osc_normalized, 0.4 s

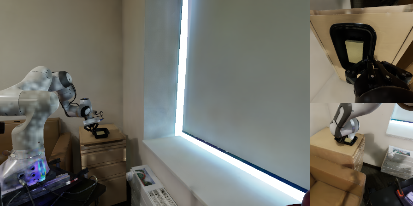R 689 370 35, 30 9 -95, -79 58 -20, 11. Camera -364 -818 519, 88 45 -13, 46 -89 2

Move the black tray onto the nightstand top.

[0.003, -0.001, -0.001, 0.000, 0.000, 0.000, 0.99]
